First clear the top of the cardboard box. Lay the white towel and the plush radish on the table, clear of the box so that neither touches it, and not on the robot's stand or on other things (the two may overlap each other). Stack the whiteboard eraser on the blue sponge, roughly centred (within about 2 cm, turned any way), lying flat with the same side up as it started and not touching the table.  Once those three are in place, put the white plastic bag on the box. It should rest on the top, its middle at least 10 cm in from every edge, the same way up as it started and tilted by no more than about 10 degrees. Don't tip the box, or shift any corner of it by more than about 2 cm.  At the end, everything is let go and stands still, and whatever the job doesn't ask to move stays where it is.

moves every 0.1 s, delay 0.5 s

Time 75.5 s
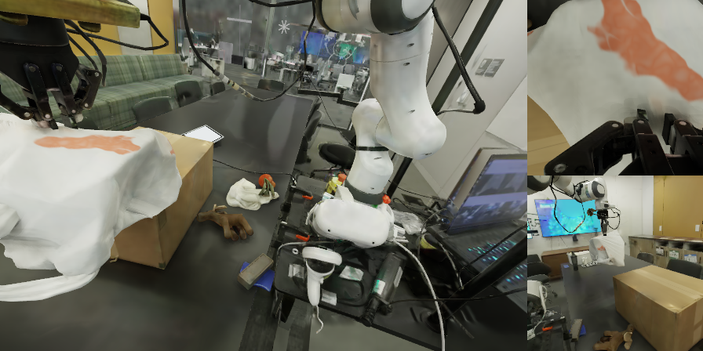C532 R426538328500600501455501410017e537473372

R487502546500496500490
R487502546499496500490
R487503546499496500490
R486504547499496500490
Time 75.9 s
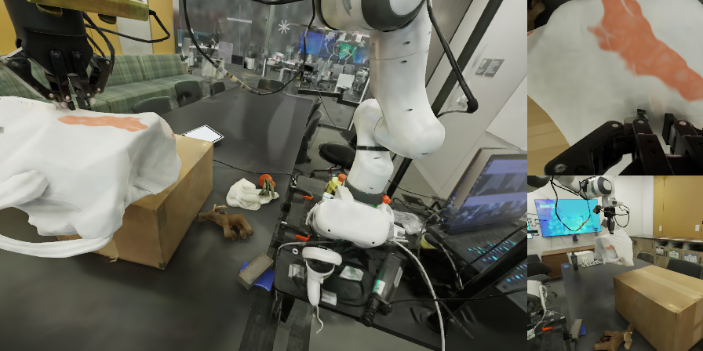C532 R422537343500600500459500409018e537472376

R485505546500497500490
R484506546500497500490
R483508545500496500490
R482510545500496500490
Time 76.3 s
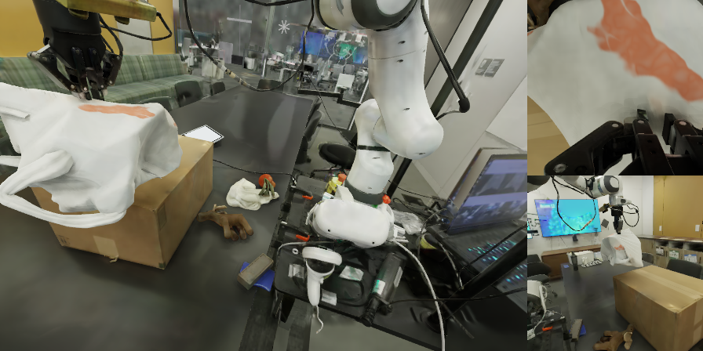C532 R419537357501600500463500407018e536472381

R480511545500496501490
R477512545499496501490
R475512545499496501490
R473512546499497502490
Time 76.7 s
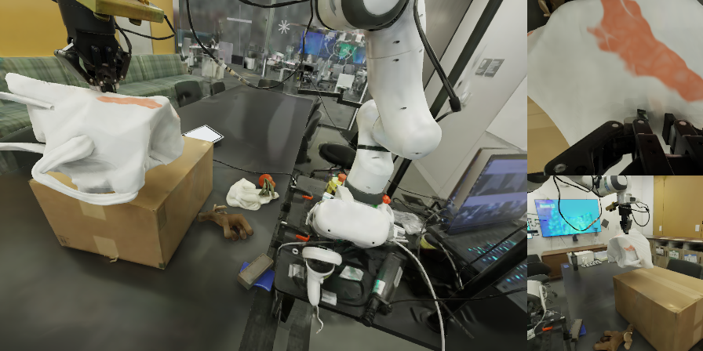C532 R417537371501600500467501406017e535472385

R473513546500497502490
R473514546500496502490
R473515545500497502490
R472516546500497502490
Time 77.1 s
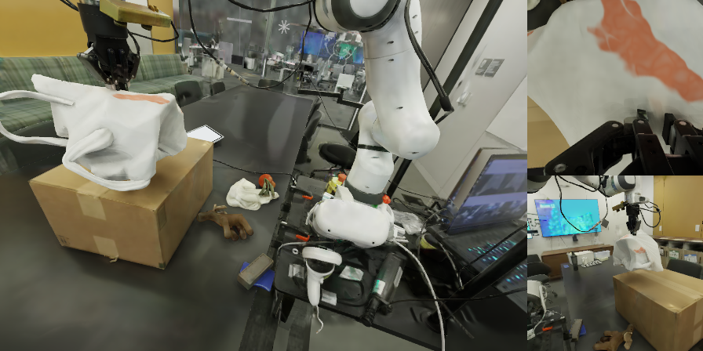C532 R415540385502600500471501404017e533474389

R473516544
R476513533
R479514528
R481513523
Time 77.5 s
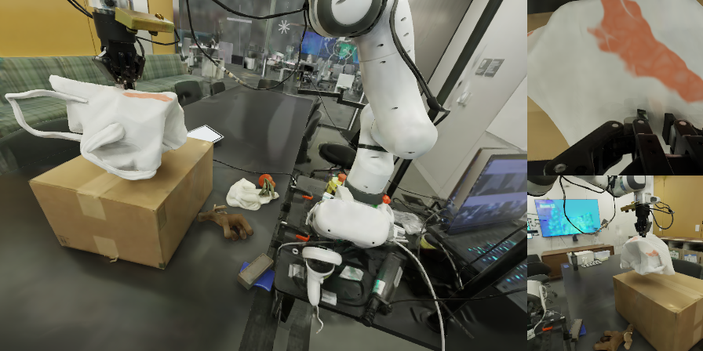C532 R411543399502600500474500403017e530477393

R482513522
R483513521
R485512519
R486509514
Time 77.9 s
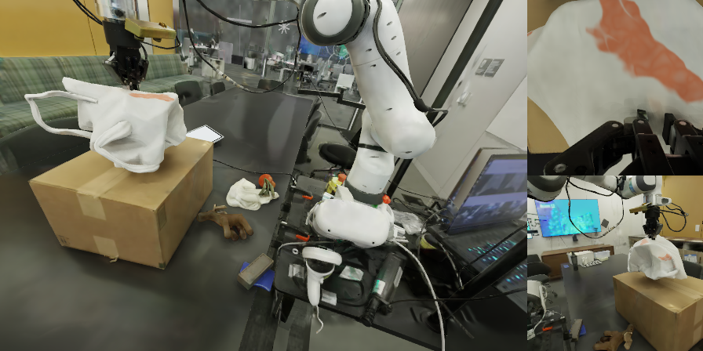C532 R407546410501600500476500403017e526481397

R488510510
R489511506
R490512505
R490514505
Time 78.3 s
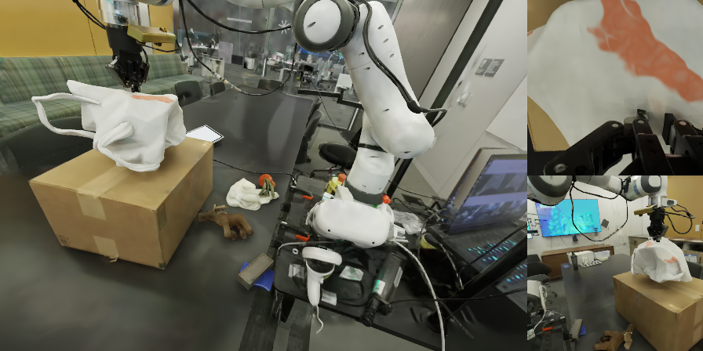C532 R405549415501600500476500403017e524485399

R490515505
R489513506
R489511506
R489508506
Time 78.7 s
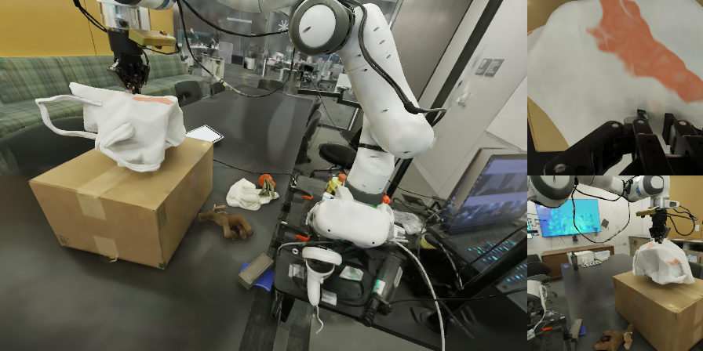C532 R405551416501600500476500403017e523486400

R489507506
R489506506
R489506506
R490506505
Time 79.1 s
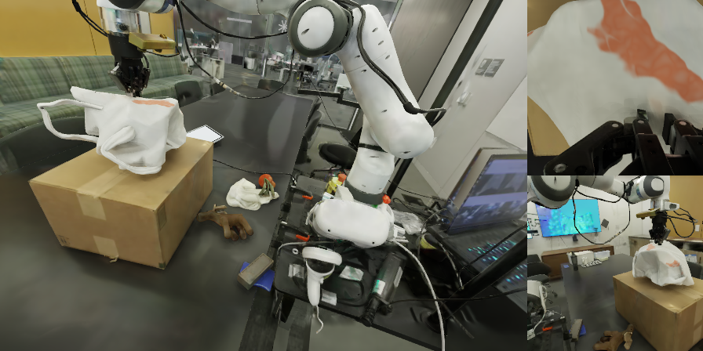C532 R405553416502600500476500403017e523487400

R492505503
R494502501
R496500500
R498498500
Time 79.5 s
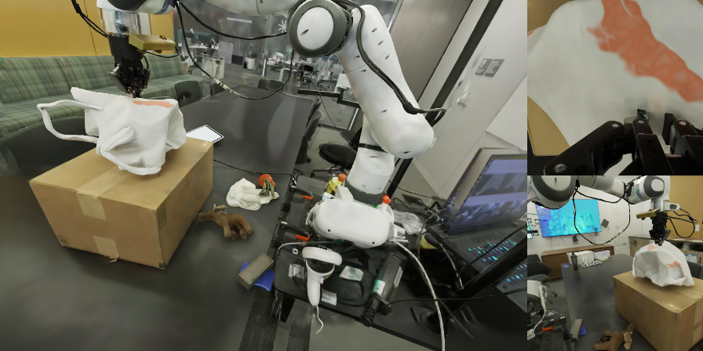C532 R404553417501600500476500403017e522487400

R499498499
hold
hold
R502500499
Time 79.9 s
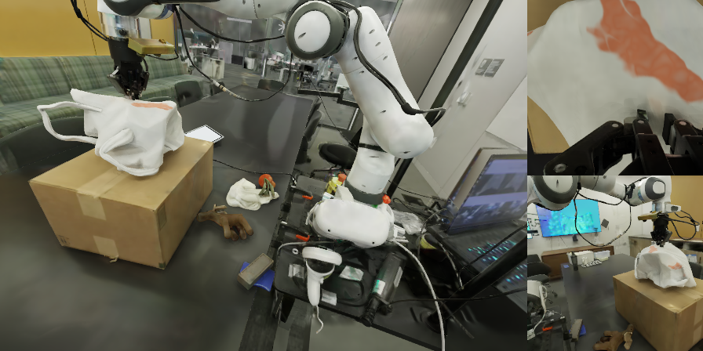C532 R403555418500600500476500403017e521489400

R502501499
R502500499
R502500499
R502500499
